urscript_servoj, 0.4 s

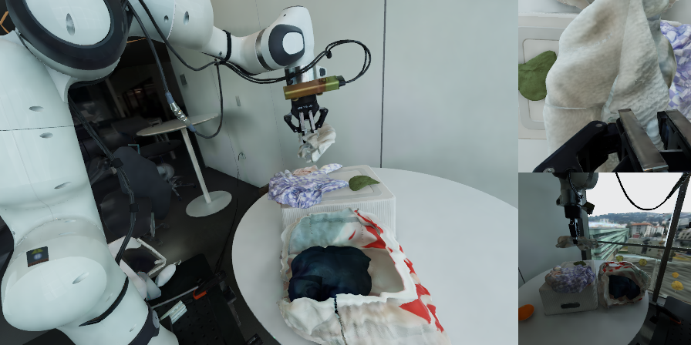R joints 13 11 -1 -97 1 111 -46, 618 137 363, 3 2 -100, -84 54 -2, 24. Camera 190 -397 564, 37 84 -39, 86 -47 -20
servoj([0.2222, 0.1938, -0.0134, -1.6906, 0.0225, 1.9320, -0.8074])
rq_move(184)

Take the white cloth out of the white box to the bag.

servoj([0.2365, -0.0357, -0.0020, -1.9940, 0.0005, 2.0194, -0.7932])
rq_move(255)
